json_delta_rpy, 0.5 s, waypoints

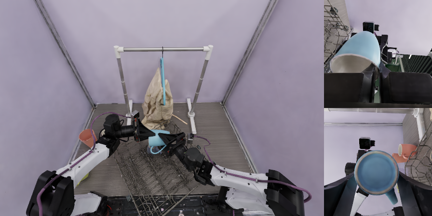R 250 -3 257, 84 54 -1, -1 0 -100, 76. L 258 41 293, 16 -98 -6, 3 -5 100, 6. Camera -90 10 851, 68 -3 -73, -4 -100 0

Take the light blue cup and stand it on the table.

{"right": {"position": {"x": -0.2, "y": -10.5, "z": -1.3}, "rotation": {"roll": -0.1, "pitch": 0.0, "yaw": 0.2}, "grip": 1.00}, "left": {"position": {"x": 2.8, "y": 8.3, "z": 2.3}, "rotation": {"roll": -0.2, "pitch": -0.6, "yaw": 0.1}, "grip": 0.00}}
